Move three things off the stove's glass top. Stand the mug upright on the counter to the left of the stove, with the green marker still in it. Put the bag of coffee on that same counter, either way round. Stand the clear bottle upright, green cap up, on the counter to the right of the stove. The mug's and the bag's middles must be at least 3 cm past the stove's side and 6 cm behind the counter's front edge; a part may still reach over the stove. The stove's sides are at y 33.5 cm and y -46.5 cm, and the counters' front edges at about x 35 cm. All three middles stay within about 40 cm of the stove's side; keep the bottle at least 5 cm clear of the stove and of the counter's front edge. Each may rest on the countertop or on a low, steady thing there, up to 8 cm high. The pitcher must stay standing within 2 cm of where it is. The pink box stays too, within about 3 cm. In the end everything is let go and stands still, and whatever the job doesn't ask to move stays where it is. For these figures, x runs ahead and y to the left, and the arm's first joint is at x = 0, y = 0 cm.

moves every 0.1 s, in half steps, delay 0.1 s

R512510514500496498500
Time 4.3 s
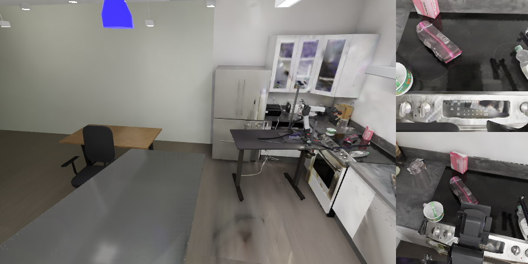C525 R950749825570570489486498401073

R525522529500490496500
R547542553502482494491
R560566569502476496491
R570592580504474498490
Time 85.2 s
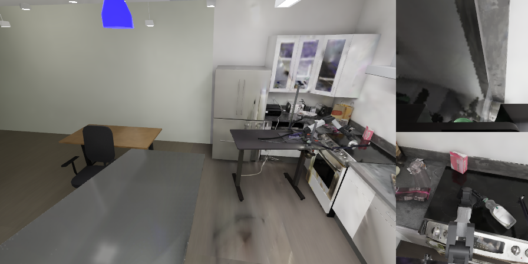C525 R999797802570547446533412467027

R498500518
R498500514
R496504510
R496502510
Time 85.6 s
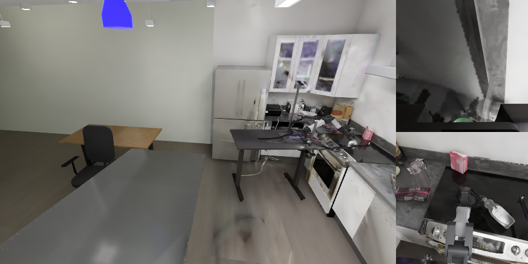C525 R999797803570547446533412467027

R498502510
R498504510
R498508508
R496514504
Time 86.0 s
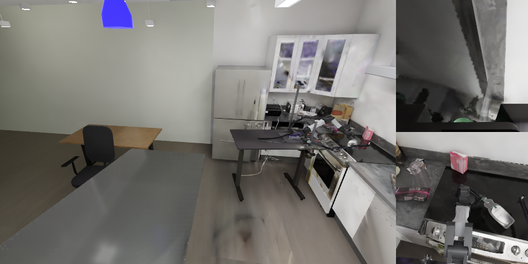C525 R999796804569546444533412467027

R496514500
R498512496
R500510498
R500510498
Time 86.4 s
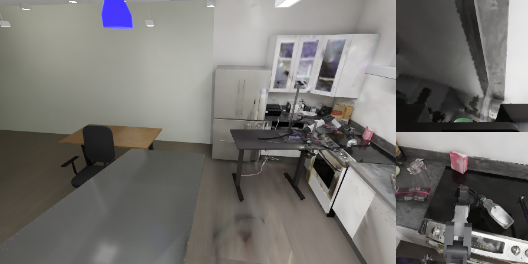C525 R999796805568547444533412467027

R500510498
R498512498
R498512498
R498512498
R498512498
R498510498
R498510498
R498510500
R500510500
R500510500
R500508500
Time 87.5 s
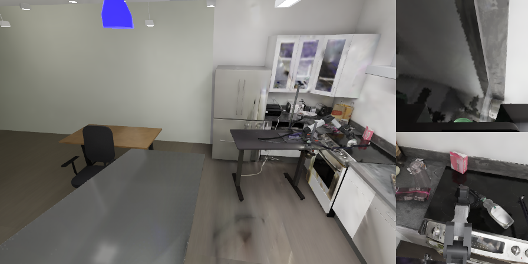C525 R999797805568547444534412467027

hold
hold
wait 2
R488476504502498494490
R474456505506498490490
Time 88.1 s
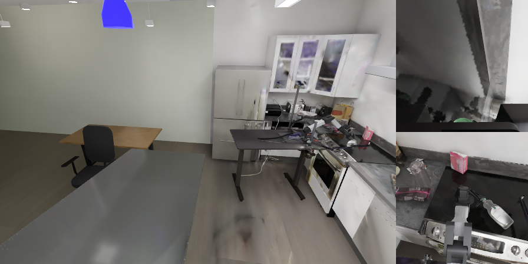C525 R999797805568548444534412467027

R452416511510498484490
R444360515515498472490
R448304517519498458490
R452280519521498448490
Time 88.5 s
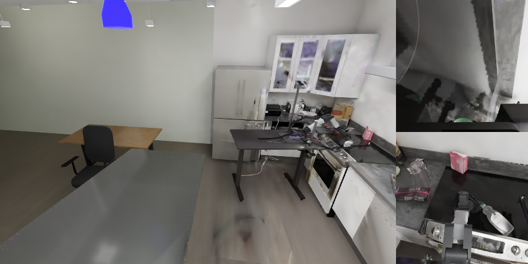C525 R999794806566552446537415463027

R448290519521498448490
R440320519521498456490
R430348510521498464490
R422364504523498470490
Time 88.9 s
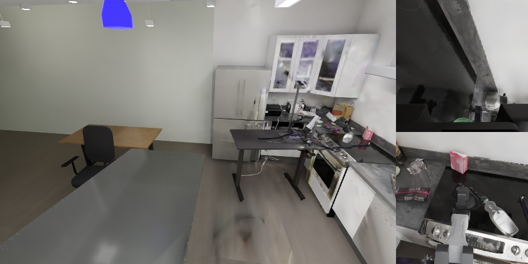C525 R999764807577540449516412455027

R414370488523500472490
R409374474521502474490
R403384450520504478490
R401398436518506482490
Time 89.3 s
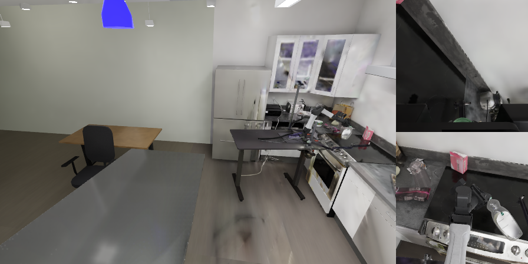C525 R991745806582532452502415448027

R406414424518506484490
R408428422518504486490
R414442414518504490490
R420446410516504490490
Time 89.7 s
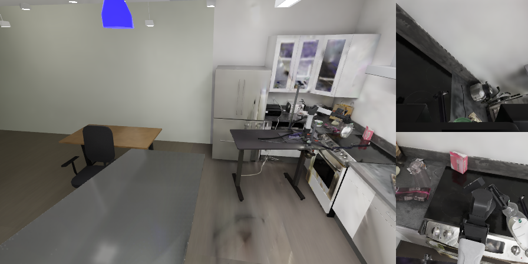C525 R978729790581525447487419443027

R428444406516502488490
R434430407514502484490
R436414407512502480490
R438410407510502478490
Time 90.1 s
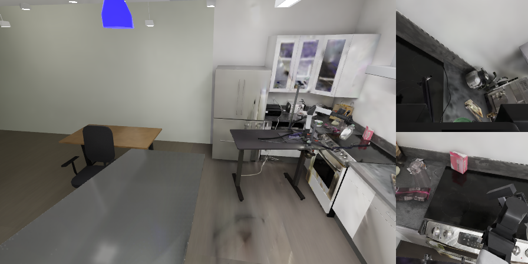C525 R966723767577526441478425438027

R446420405511500476490
R454440401513500476490
R468468395517500476490
R478488389521502474490
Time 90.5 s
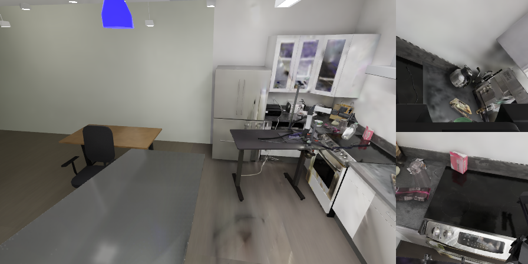C525 R957712749575517436464430438027

R488494390521502470490
R492486392519502464490
R502478394515504456490
R508472394511504452490
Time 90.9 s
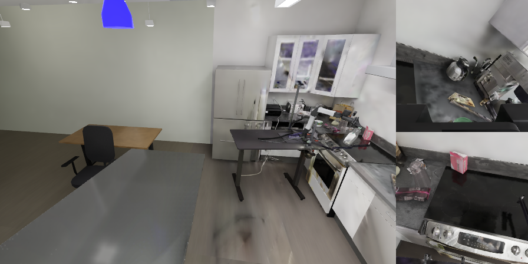C525 R952718726572519433451445433027

R516476394509506448490
R520482396507506446490
R522490396507508446490
R524492399507508446490
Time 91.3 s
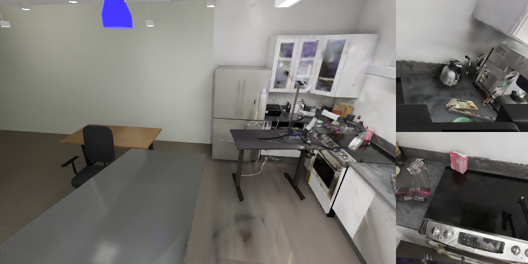C525 R954722709570511429438460433027

R524490397507508444490
R520490396507510444490
R516498400507510448490
R512508406505512450490
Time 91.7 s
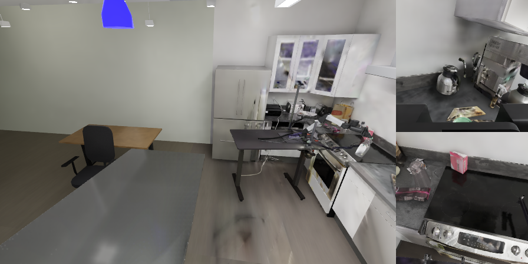C525 R959731692567502426428480434026

R508522422503510460490
R505534436503510468490
R503544454499506476490
R501546466494504482490
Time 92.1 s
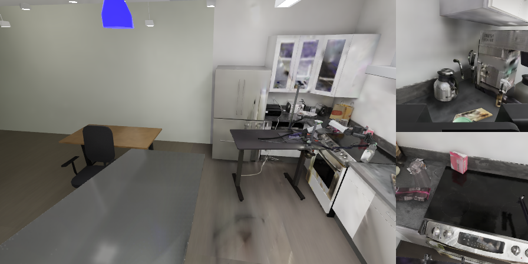C525 R963744679563497423423496437026

R499538474492504486490
R494534478490504488490
R492528484492504490490
R488530490494504492490
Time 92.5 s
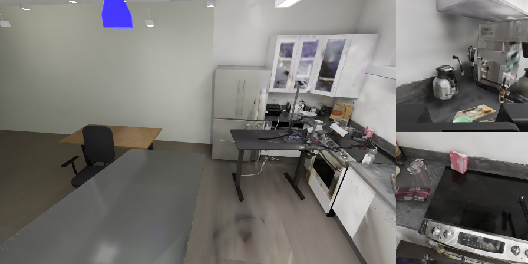C525 R964753677563494423422498437026

R486532492496504494490
R486538494498504494490
R488528492498504494490
R488520494
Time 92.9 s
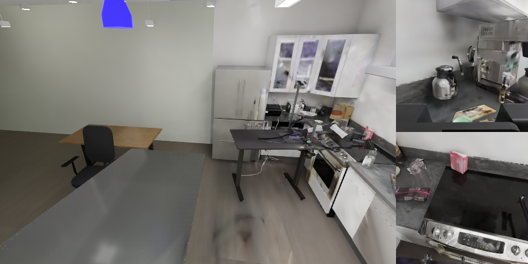C525 R964757677563492422422498437026

R488514494
R486514494
R488514494
R488514494
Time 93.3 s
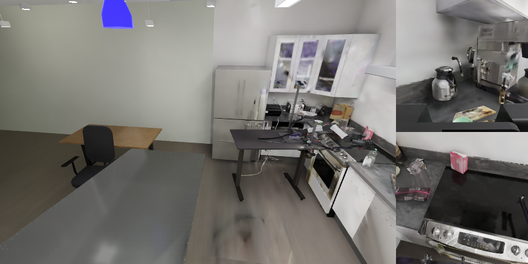C525 R964756677562490422422498438026

R488514494
R490514496
R494512498
R496510498
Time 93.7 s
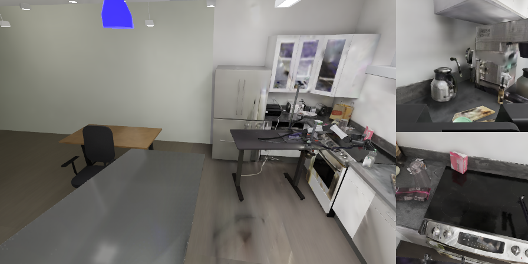C525 R963757676561489422421499438026

R500510500
R500510500
R500510500
R500510500
R500510500
R500510500
R500510500
R500510500
R500510500
R500510500
R500510500
R500510500
R500508500
R500508500
R500508500
R500506500502500502540
R500504500502500502540
R490494514504500504540
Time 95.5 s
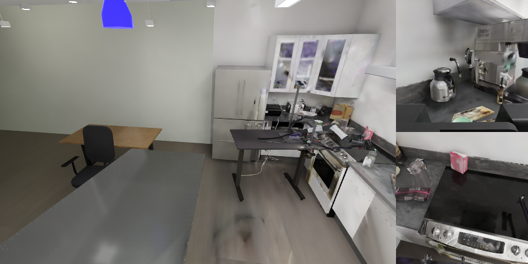C525 R963758676561490421421500439039

R479472530504498502524
R467436545500500500505
R461366553490500494500
R461288559474502487500
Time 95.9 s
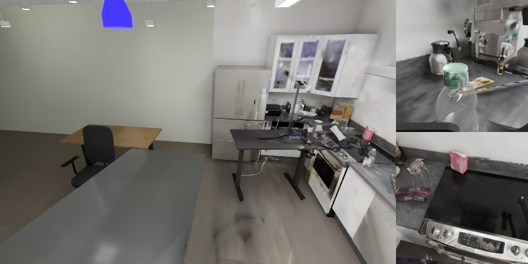C525 R957780683560512421420503440072

R463246561464504483500
R463248567462508481500
R462276569464510483500
R477322548468508485500
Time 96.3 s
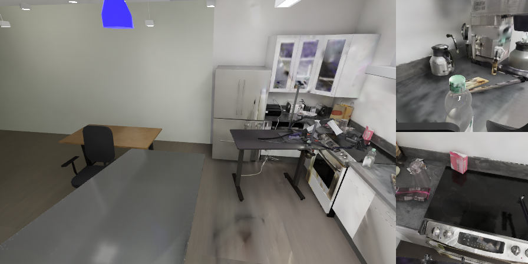C525 R951763691558509419419502442072

R493358526472504487500
R504378512472502487500
R508386512474500487500
R510386512474498487500
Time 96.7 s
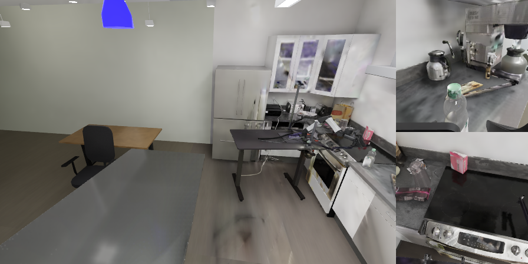C525 R947758694554508416416502446072

R510384512474496487500
R510386512474496487500
R510392512474496489500
R510416510480496492500
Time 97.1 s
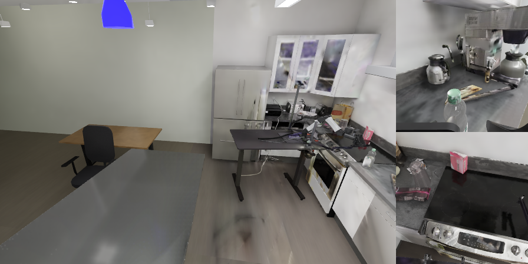C525 R947749694555501416416501445072

R508456506488498496500
R506496500
R502520496
R502522496506500502500
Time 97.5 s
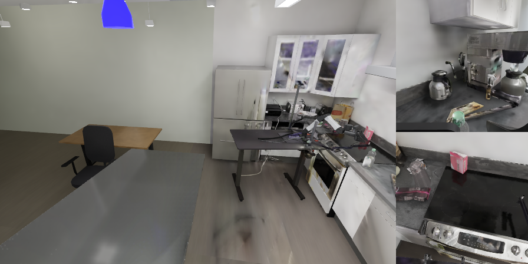C525 R949740695555493417417500445072

R502522496506500502500
R502522496506500502500
R502522496506500502500
R502520496
R502520496
R502520496
R502518496
R500516496
R500512498
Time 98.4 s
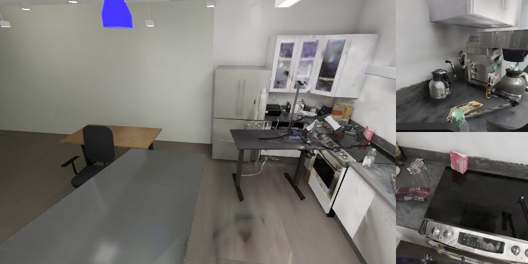C525 R949741695555494417417500445072

R500508498
hold
hold
hold
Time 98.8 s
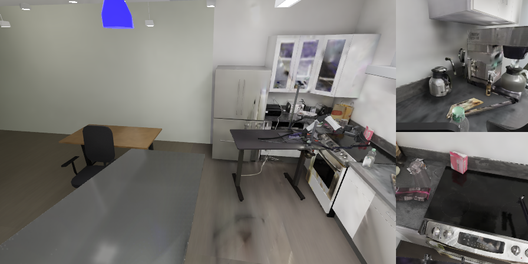C525 R949743695555495417417500445072

hold
hold
hold
hold
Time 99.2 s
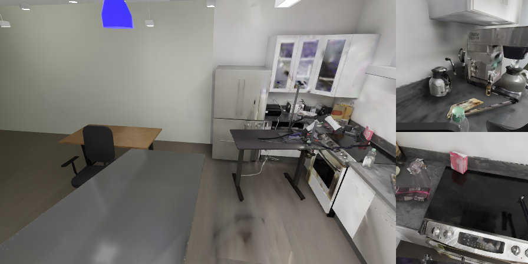C525 R949743695555495417417500445072

hold
hold
hold
hold
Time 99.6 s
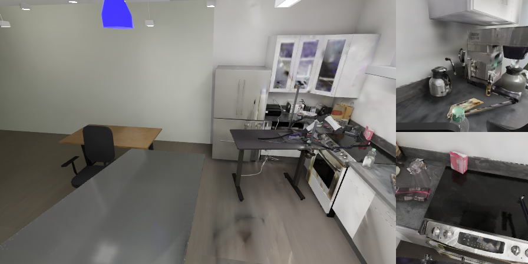C525 R949743695555495417417500445072

hold
hold
hold
hold
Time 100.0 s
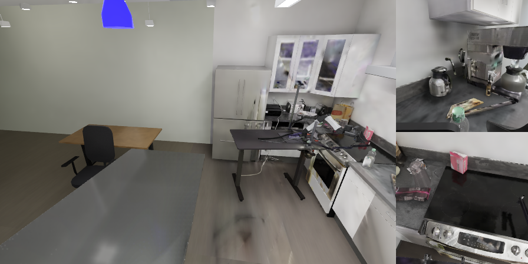C525 R949743695555495417417500445072

done
